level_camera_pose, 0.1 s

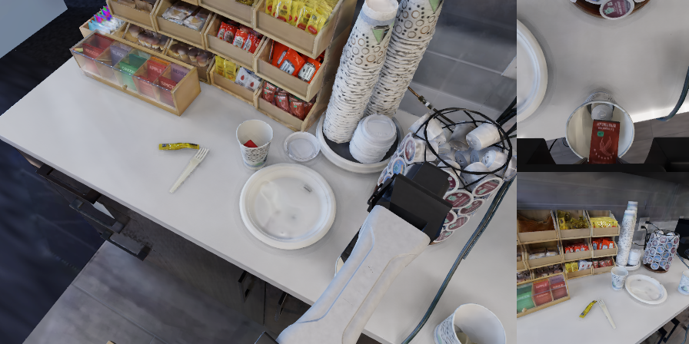R 172 620 179, 10 99 11, 77 0 -64, 30. Camera 769, 0 85 53, 100 0 0
R543655295510599511577500436030

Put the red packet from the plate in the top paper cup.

R543661297507599507577499436024
